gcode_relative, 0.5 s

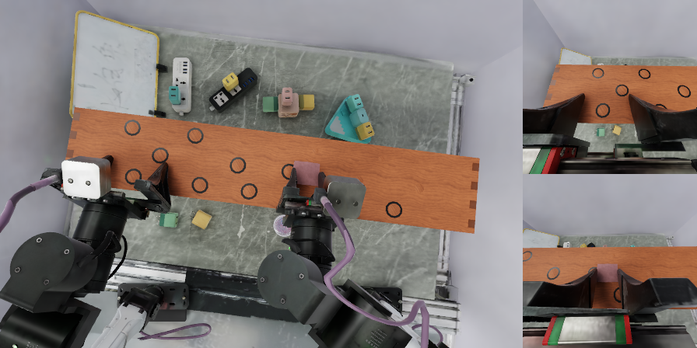R 330 -72 389, 94 -8 -32, -9 -100 -2, 44. L 343 215 387, 93 -9 -35, -10 -100 0, 91. Camera 298 8 853, 7 -1 -100, 2 -100 1

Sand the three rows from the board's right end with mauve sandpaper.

T1 G91 G1 X3.9 Y29.2 Z4.6 A0.7 B-1.2 C0.2 S28.9
T2 G91 G1 X0.0 Y0.0 Z0.0 A0.0 B0.0 C0.0 S91.9
